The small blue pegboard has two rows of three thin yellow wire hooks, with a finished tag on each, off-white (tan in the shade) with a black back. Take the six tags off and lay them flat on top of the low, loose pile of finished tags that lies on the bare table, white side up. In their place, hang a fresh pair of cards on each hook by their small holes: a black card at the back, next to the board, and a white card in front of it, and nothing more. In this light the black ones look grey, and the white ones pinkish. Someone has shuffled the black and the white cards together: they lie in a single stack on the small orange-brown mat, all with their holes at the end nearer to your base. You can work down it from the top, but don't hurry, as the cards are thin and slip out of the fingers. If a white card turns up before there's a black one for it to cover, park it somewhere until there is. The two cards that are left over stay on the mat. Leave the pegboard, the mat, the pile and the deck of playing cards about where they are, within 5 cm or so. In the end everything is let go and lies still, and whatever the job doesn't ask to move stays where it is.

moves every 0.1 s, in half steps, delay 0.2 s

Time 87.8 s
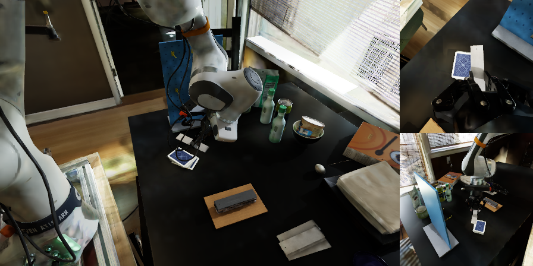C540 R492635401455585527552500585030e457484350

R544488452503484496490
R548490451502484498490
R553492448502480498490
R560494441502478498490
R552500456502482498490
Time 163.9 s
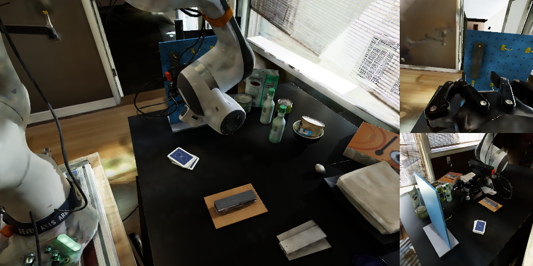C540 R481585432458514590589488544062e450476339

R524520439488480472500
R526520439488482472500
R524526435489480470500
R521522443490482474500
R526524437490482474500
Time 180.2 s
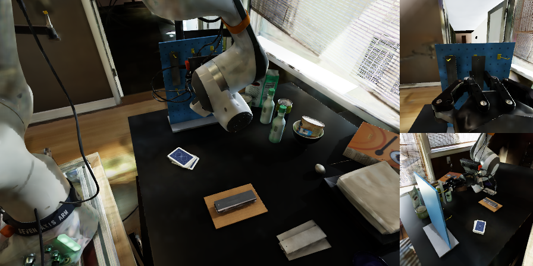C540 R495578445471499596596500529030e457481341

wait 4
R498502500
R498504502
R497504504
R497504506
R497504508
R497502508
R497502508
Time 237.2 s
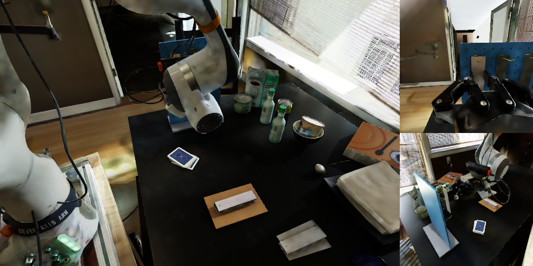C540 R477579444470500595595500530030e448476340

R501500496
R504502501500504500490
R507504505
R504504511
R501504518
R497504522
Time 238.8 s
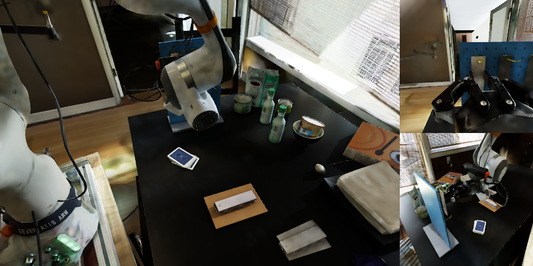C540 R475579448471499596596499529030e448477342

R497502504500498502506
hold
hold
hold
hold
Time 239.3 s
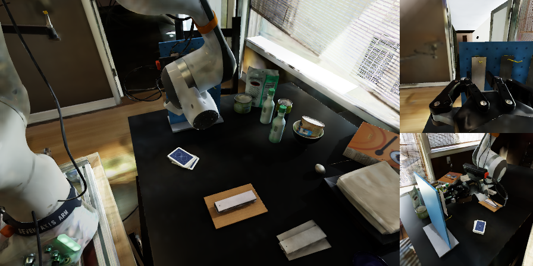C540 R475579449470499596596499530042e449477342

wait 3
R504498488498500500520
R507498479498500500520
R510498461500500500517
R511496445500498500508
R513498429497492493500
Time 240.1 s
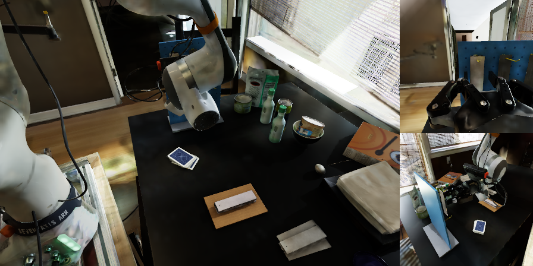C540 R476580448471500596596499529057e449477342

R515500419494488487500
R516502411489480478500
R518504412489474470500
R520508412485470465500
R524516413484468461500
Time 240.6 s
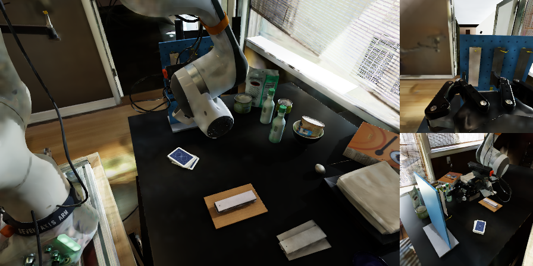C540 R480583436465507594593495535061e450477339

R526526411484468459500
R528532411484468459500
R519524434489476468500
R518526436491476470500
R519532430489474468500
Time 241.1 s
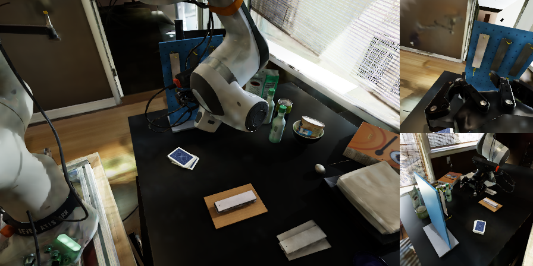C540 R486588420452527584582481553061e450476335

R516528440492478472500
R521532434493476470500
R522538427491474468500
R518534436492476472500
R523536433490476472500
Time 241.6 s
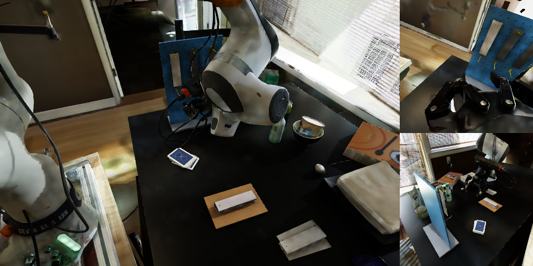C540 R491594410447542574570473566061e450476334

R524542427491474470500
R520536436492476474500
R521540432492474474500
R524546427490472472500
R520542436492474474500
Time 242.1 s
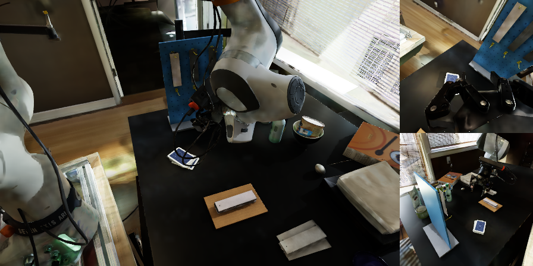C540 R496600398447557563556468576061e450476333

R521544432490474474500
R523548429488470472500
R518542438492474476500
R521544434492472474500
R521550428488470472500
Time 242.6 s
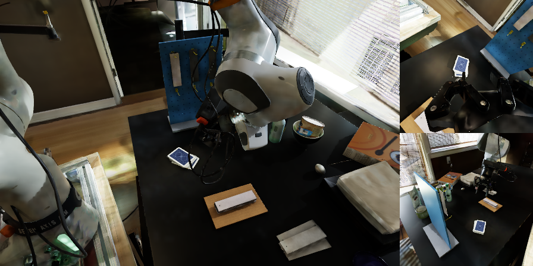C540 R501608386450571550540468586061e451476333

R516544438490474476500
R512548435490472474500
R513554431488468472500
R505546442489472478500
R504548438488470476500
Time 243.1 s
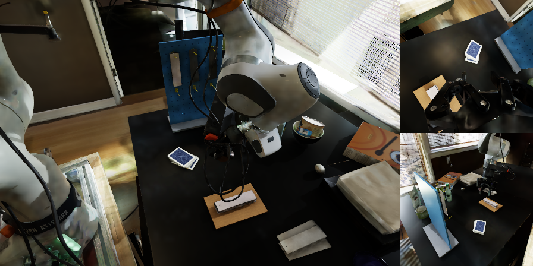C540 R508615375458582538523470592061e452476333

R509554433486468472500
R501542443489472478500
R501546441488470476500
R506552436486466473500
R509560433483462467500
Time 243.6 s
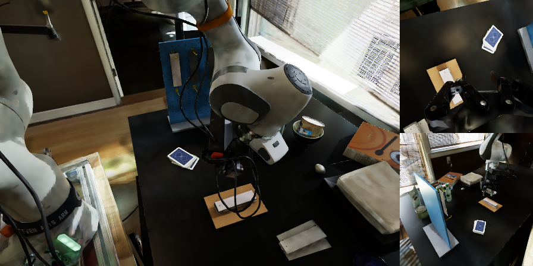C540 R513623365468592525505476597061e453477334

R507564432481462467500
R502564438481460467500
R499562443481460467500
R492546458485468477500
R487544466489472482500
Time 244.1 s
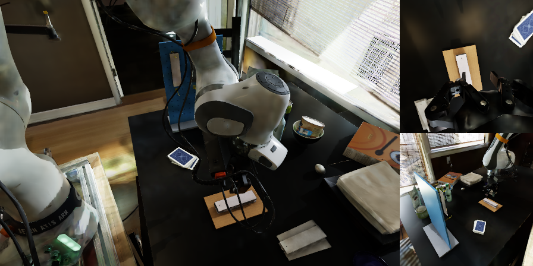C540 R519633355487599509484489598061e454478336

R491540470490476486500
R490536472492478489500
R487536478493482493500
R484534483494486497500
R484530485496488501500
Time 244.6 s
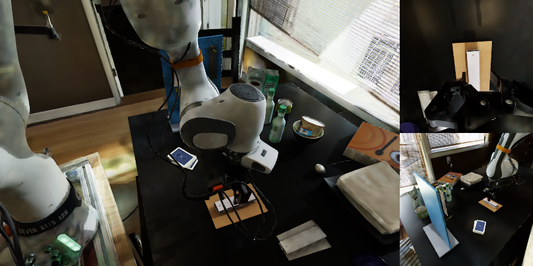C540 R520640351500600502472498596061e458481339

R484528487498490502500
R485524490498490502500
R487524492500490502500
R487526494499490504500
R487524494499490504500
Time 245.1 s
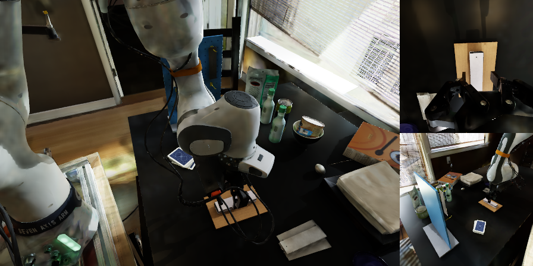C540 R520644350501600500471500596061e461484340

R489518494499492504500
R491514494502492502500
R490510496502492502500
R488508496502492502500
R488508496501492504500
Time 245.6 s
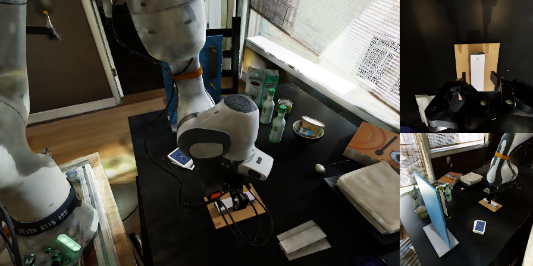C540 R520646349501600499470501595061e462485341

R489508494501494504500
R491504494
R494502497
R496500501
R495498503
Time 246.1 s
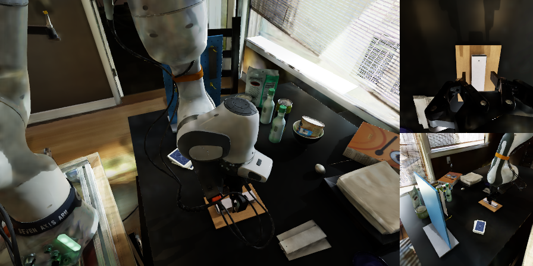C540 R519648349500600500467500594061e463485340

R495498503
R496498501
hold
hold
hold
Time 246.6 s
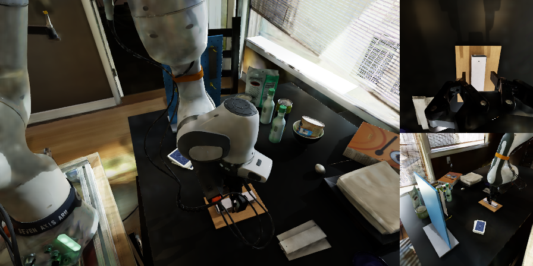C540 R518648349500600500467500594061e463485340

hold
hold
hold
R500496500500500498474
R500496500500500498474
R500496500500500498477
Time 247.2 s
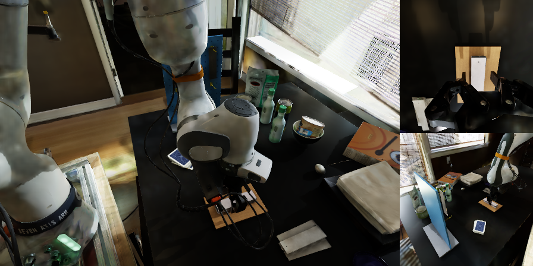C540 R518648349499600500467500594060e463485340

R500498500500500498486
R500498500500500500495
hold
hold
R498500500498500500490
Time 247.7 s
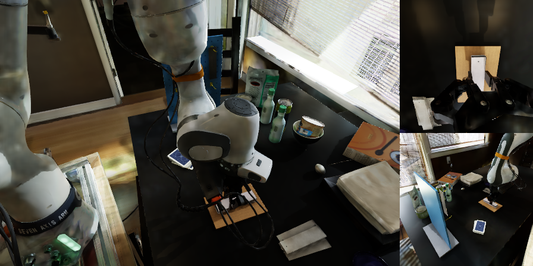C540 R518648349499600500467500594036e463485340

R498500500498500500490
R500500500498500500493
hold
hold
hold
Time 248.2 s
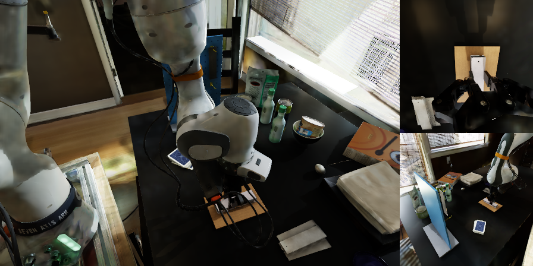C540 R518648349499600500467500594030e463485341

hold
hold
hold
hold
hold
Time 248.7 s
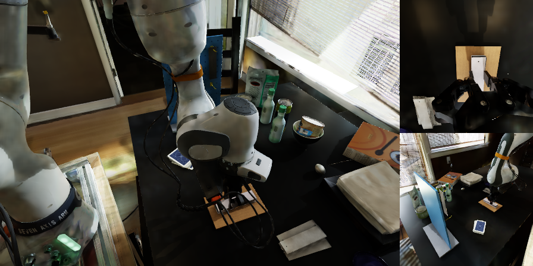C540 R518647349500600500467500594030e463485341

hold
hold
hold
R500496500500498500470
R500490500
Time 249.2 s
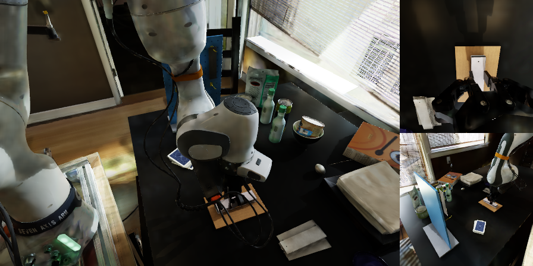C540 R518647349500600500467500595030e462485341

R500478500
R498466500
R493454507505506507490
R489446517508512515490
R487440530512518524490
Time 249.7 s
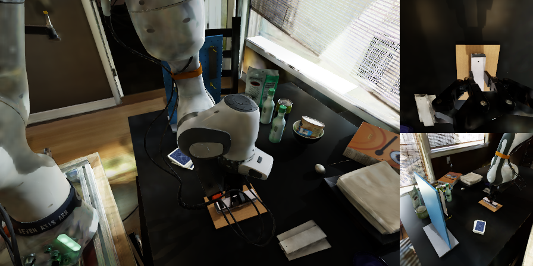C540 R519645349500600500467500594030e461484340

R489438541517524531490
R492436553521530536490
R494438564523532536490
R492438574524534538490
R491438584524534538490
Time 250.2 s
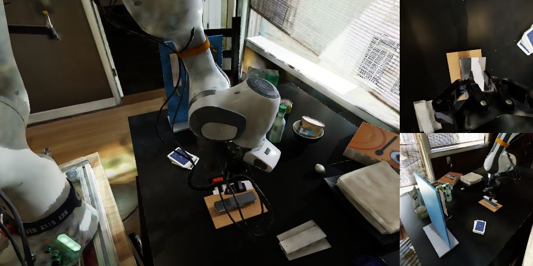C540 R515635355483598508481489597030e455479337

R490438590524532538490
R491438596524532538490
R490438600524534538490
R492436604522534538490
R491436606522534538490
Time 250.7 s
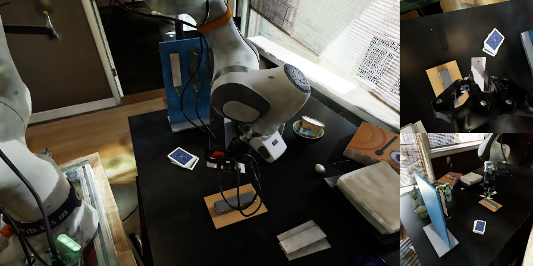C540 R511623369463589525505475597030e453478335

R491438608524534538490
R493440610524534538490
R493442608524534540490
R495442611524534540490
R497444611524534540490
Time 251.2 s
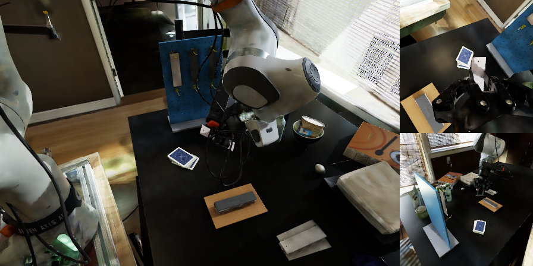C540 R506609388450575544531468589030e454478335

R497444611524534540490
R497444611524534540490
R500448605522534538490
R500450599522534538490
R506462576518526529490
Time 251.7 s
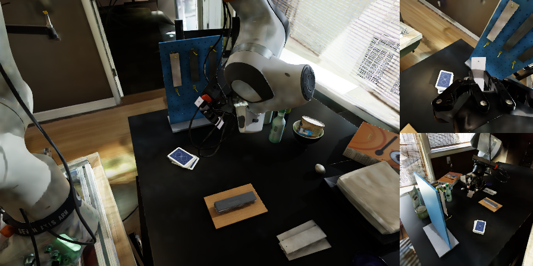C540 R501598407445555563556468576030e455479336

R505464574517526531490
R504460578519530533490
R506468564516526527490
R502468565518526529490
R499464571519530533490
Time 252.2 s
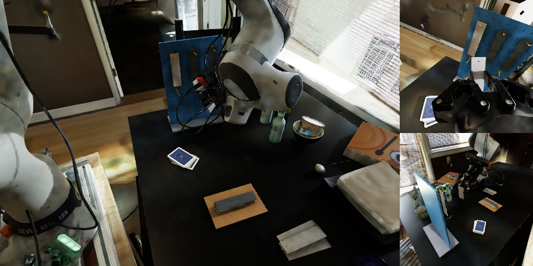C540 R499589422447537576573474564030e455479337

R498462575522534538490
R499466571520532538490
R504476553516526529490
R507480544516524527490
R510482538514524525490
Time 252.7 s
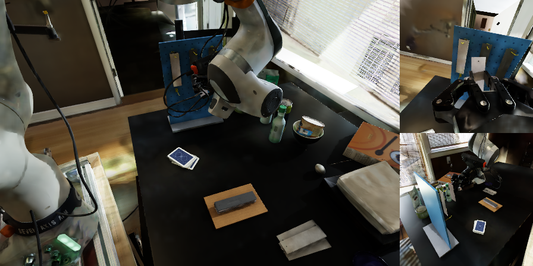C540 R496582435454519587586484549030e455480339

R511484534514524525490
R511488530513522522490
R513492520510516516490
R514494516508514513490
R516494517508514513490
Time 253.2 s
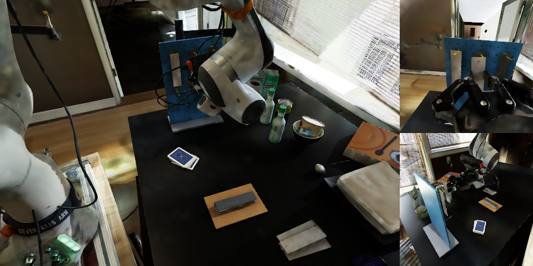C540 R494579441462508592592492539030e456480340

R515494521508516515490
R513494522508516515490
R513496520508514513490
R514498514507512509490
R517500509505510507490
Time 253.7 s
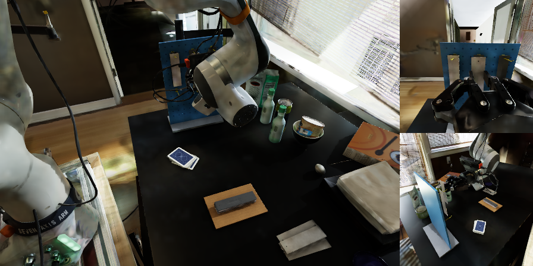C540 R494578444466503594594497534030e456480340

R517500505505508505490
R517500505503508505490
R517502505503508505490
R516502503503506505490
R512504502
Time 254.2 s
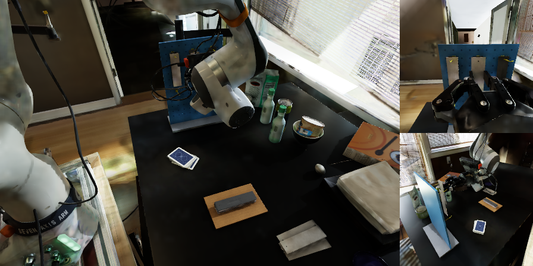C540 R494577445468501595595499532030e456480340

R508502501
R504500503
R501498504
R501496504
hold
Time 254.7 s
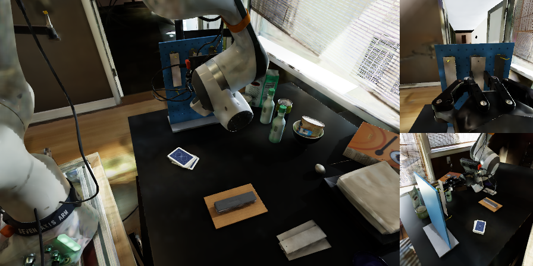C540 R495578445471499596596501529030e457481340

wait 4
R498502502
R497502504
R497502506
R497502508
R497502508
R497502508
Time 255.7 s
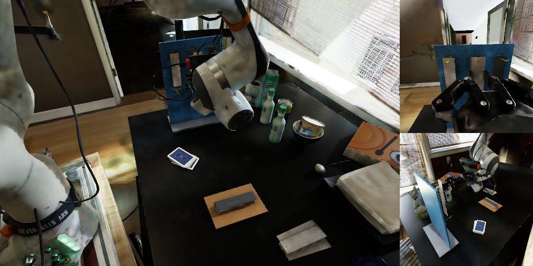C540 R496577446470499596596500530030e457481340

R499502508
R499502508
R498502510
R498502510
R498504510
R498504512
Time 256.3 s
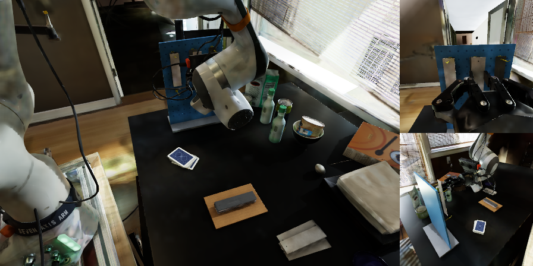C540 R495577446470499595595500530030e458481340

R498506512
R498506512
R498508512
R498510514
R498510512
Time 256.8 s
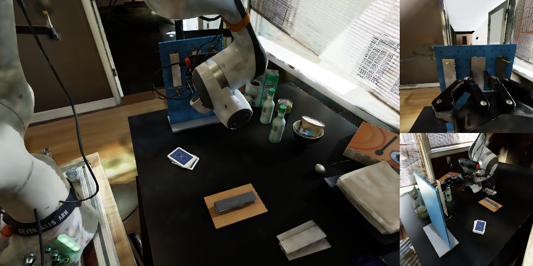C540 R495577447470498595595501530030e458482341

R498508510
R501508508
R501506506
R501506506
R501506506
R501506506
R499506504
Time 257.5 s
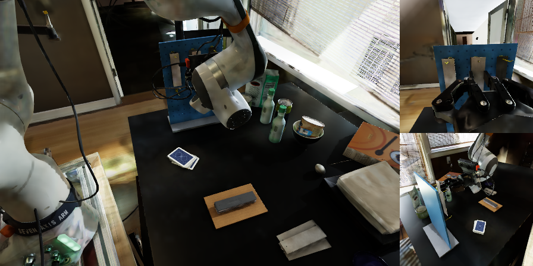C540 R494578448470498595595501530030e458482341

R500504502
hold
hold
hold
hold
